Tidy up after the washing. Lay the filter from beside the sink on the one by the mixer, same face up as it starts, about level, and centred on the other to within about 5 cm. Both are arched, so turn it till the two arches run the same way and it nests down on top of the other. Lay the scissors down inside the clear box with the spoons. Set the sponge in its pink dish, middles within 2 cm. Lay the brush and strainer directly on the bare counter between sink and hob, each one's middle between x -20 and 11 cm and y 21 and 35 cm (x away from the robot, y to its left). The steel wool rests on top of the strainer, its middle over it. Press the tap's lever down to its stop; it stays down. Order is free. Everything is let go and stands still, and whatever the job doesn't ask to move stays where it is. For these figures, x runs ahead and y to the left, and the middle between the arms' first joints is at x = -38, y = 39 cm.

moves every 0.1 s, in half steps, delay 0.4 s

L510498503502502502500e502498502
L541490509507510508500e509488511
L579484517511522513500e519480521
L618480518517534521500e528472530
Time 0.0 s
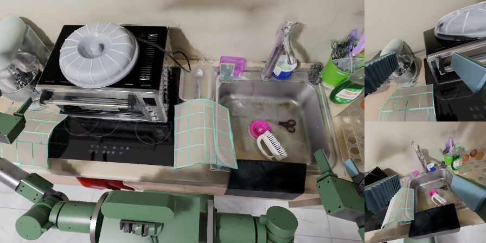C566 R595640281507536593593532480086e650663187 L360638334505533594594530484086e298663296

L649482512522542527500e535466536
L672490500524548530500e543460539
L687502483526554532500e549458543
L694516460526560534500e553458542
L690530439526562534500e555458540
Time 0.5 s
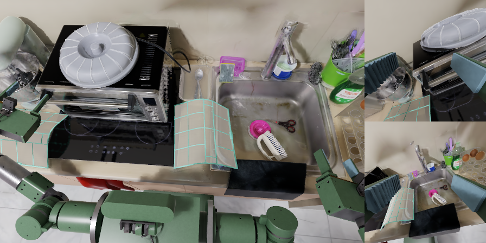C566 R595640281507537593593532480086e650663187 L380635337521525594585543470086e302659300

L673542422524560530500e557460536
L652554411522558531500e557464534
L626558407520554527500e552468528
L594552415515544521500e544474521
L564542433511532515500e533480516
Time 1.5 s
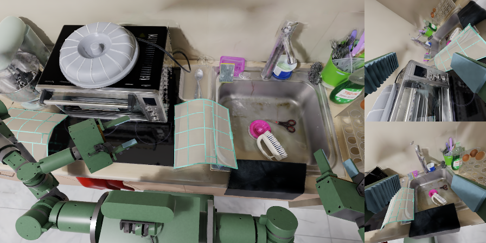C566 R595640281507537593593532480086e650663187 L456652307585522549508585448086e325643317

hold
L510498497502502500500e506496502
L539494489500508502500e529480510
L577492477500516504500e561456516
L612496464502522506500e591438518
L637506456503526510500e621424514
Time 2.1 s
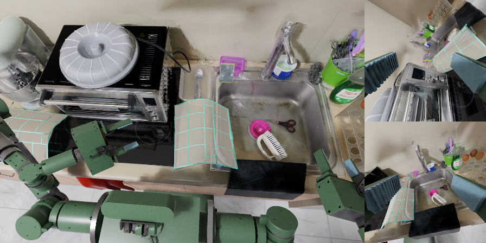C566 R595640281507537593593532480086e650663187 L457653306585522547506586449086e328641318

L659528447505528516500e645418504
L666554442509528519500e666416488
L664586442514528525500e675426474
L653610447518528527500e674438460
L635636458522526531500e673452448
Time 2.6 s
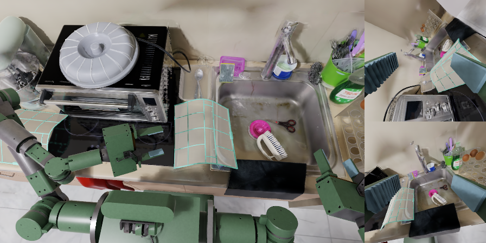C566 R595640281507537593593532480086e650663187 L484653297591527531491586450086e349629321

L610648468524524532500e660468439
L583646480522520531500e642482438
L556626492520516525500e613494446
L536602499517512521500e585500456
L518562503511508513500e550502472
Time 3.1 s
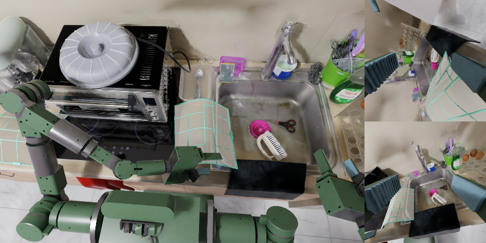C566 R595640281507537593593532480086e650663187 L524679285588545514460586469086e392612313

L506524502504504506500e519500489
L500504500
hold
hold
hold
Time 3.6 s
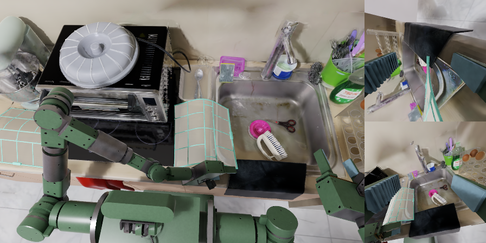C566 R595640281507537593593532480086e650663187 L535705283580559510442580486086e417611302

hold
L503506512504496496462
L503512520508492493462
L503512520508490493478
L503510514504494496495
L501508512504494498479
